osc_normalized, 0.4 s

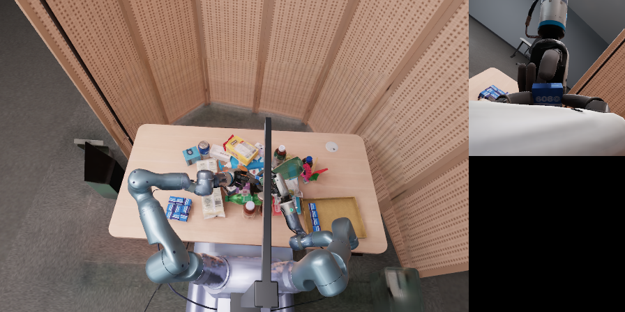R 388 -39 294, -3 99 10, 79 -4 61, 31, tips -26 95 111, -45 125 133, -46 75 91, -54 66 72, -70 68 55. L 388 -26 293, 3 -99 -10, 61 10 -78, 51, tips -3 88 124, 12 133 140, 18 75 88, 38 80 89, 57 85 83. Camera -96 35 1308, 51 3 -86, 7 -100 1

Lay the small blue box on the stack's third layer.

[0.002, -0.009, 0.000, 0.000, 0.000, 0.000, 0.77, 0.000, 0.000, 0.000, 0.000, 0.000, 0.000, 0.000, 0.000, 0.000, 0.000, 0.000, 0.000, 0.000, 0.000, 0.000, 0.001, 0.000, 0.001, 0.009, -0.001, -0.004, 0.71, -0.006, 0.028, -0.034, 0.003, -0.050, -0.007, 0.000, 0.000, 0.000, 0.000, 0.000, 0.000, 0.000, 0.000, 0.000]
